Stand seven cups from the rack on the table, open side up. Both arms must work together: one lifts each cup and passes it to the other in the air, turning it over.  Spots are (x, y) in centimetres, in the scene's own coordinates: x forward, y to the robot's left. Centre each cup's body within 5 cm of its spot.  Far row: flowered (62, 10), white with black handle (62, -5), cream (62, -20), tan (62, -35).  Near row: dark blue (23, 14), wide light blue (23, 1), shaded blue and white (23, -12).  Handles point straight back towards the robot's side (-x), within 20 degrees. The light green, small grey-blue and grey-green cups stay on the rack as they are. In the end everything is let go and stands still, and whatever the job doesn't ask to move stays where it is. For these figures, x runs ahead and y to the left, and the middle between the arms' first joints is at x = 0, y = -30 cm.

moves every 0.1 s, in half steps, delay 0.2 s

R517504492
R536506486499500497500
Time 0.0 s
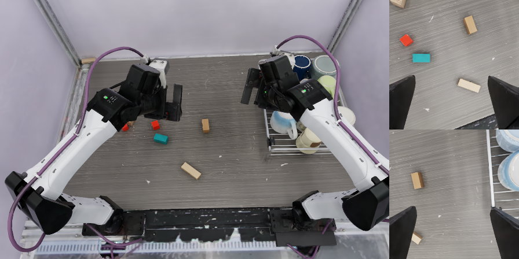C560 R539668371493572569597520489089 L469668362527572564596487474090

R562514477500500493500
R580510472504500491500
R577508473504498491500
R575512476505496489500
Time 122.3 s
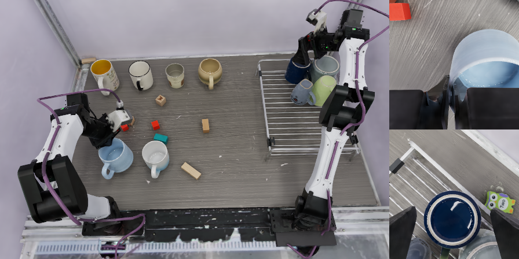C560 R588690440446559560574500567090 L415710355530591529554509416006

hold
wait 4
R498494499
R500494500
R500494500
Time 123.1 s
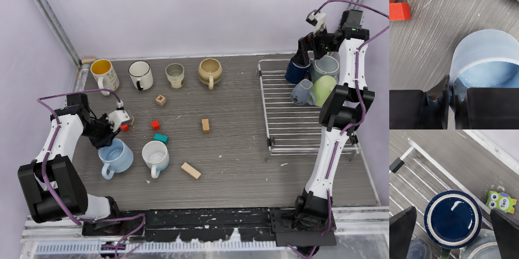C560 R588691440446559560574500567090 L415710355530591529554509416006

R500494500
R499502497 L499506502499500509495
R499512497 L498512503498500518495
R501528498 L498524503498500518495
R502536504 L498530503499500512495
R503532507 L493532500500498507495
R503528509 L494534498
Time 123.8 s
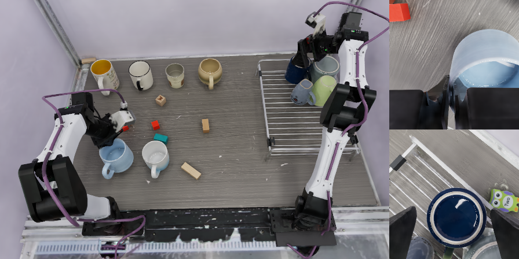C560 R588694438446559559574501567090 L416711356525593528552512415006

R502520511506500499500 L496532499
R502520508 L497532501
R501520506 L498532499
R501518506 L499532497
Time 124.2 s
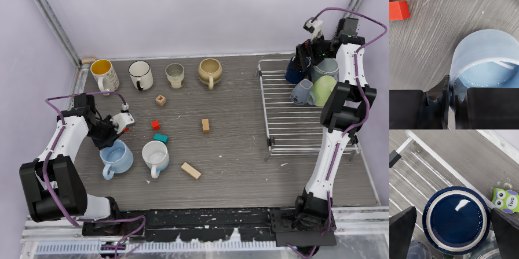C560 R588698439446559560574501567090 L415713356524593529552513415006

R501516506 L499532497
R499512504 L501530498
R501510503 L501528498
R501508503 L501524498
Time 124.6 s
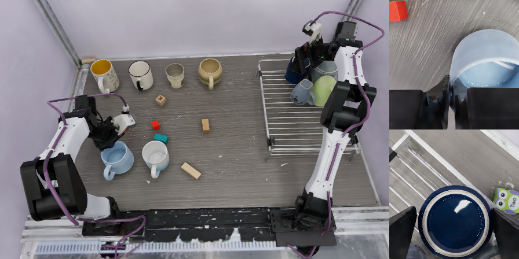C560 R588701439446559560574500567090 L415715356524593529552513415006

R501506503 L499522497
R501506503 L501520496
R500506500 L502520494
R500506500 L502520494
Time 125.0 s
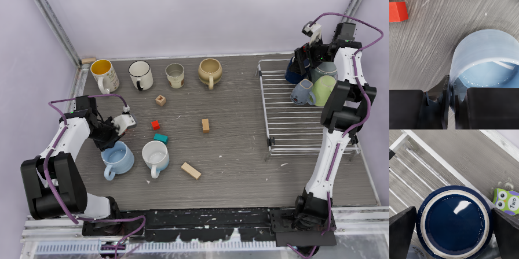C560 R588702439446558560574500567090 L415716357523593529552514416006

R500506500 L502520494
R500504500 L501516496
R500504500 L499510497
R500504500
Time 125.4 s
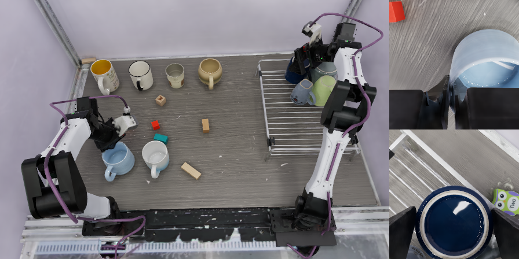C560 R588702440446558561574499567090 L415718356523593528552512415006

R500504500
R500504500
R500504500
R498504499
R500504500
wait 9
R500502500500500500460 L498502499500500500537
R500504500500500500460 L500502500500500500537
R500504500500500500460 L500502500500500500531
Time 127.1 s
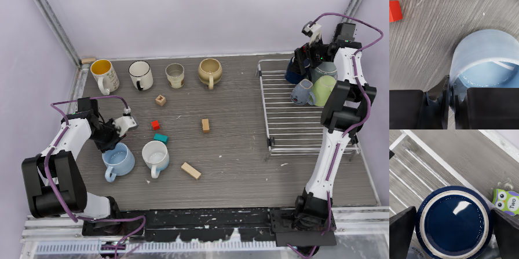C560 R588702440446558561574499567084 L415718356523593528552512416011

R500502500500500500460
R500504500500500500460
hold
hold
